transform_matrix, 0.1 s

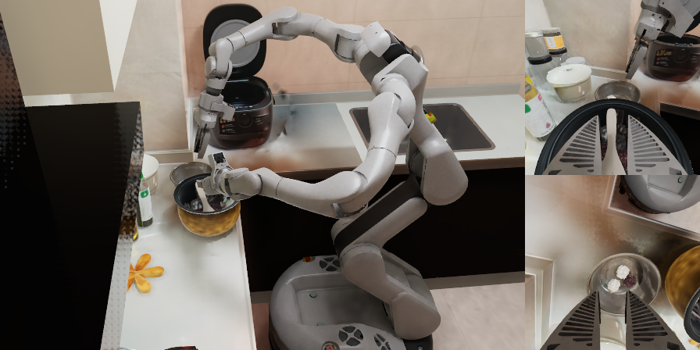R 580 -265 142, 28 13 -95, -26 96 5, 42. L 555 -22 177, 29 -81 -52, -94 -34 0, 43. Camera 533 1569 1281, -9 -82 -56, -99 11 0
right matrix: -0.925 -0.258 0.278 0.580 -0.230 0.965 0.129 -0.265 -0.302 0.055 -0.952 0.142; gripper: 0.042
left matrix: 0.172 -0.941 0.291 0.555 -0.487 -0.338 -0.805 -0.022 0.856 -0.003 -0.517 0.177; gripper: 0.043

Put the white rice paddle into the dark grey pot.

done
